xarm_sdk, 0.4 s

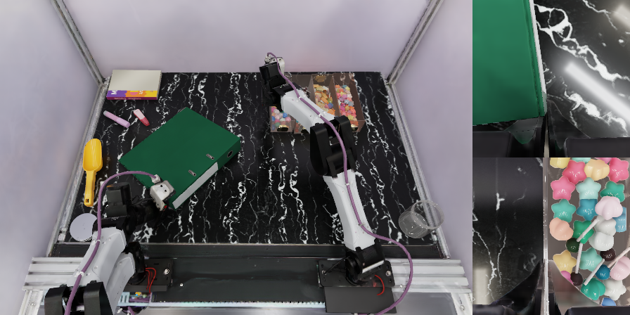R 602 -95 52, 74 0 -67, 0 -100 1, 2. L 182 227 27, 52 -64 -57, -77 -64 1, 2. Camera -176 9 949, 51 2 -86, 1 -100 -2
right.set_servo_cartesian([602.4, -94.7, 52.5, 179.3, -48.0, 0.6])
right.set_gripper_position(19)
left.set_servo_cartesian([182.1, 226.6, 27.1, 178.6, -55.4, -49.0])
left.set_gripper_position(24)

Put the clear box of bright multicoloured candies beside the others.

right.set_servo_cartesian([597.2, -98.0, 52.8, 180.1, -46.9, 0.1])
right.set_gripper_position(0)
left.set_servo_cartesian([182.0, 226.4, 27.0, 178.6, -55.4, -49.0])
left.set_gripper_position(0)
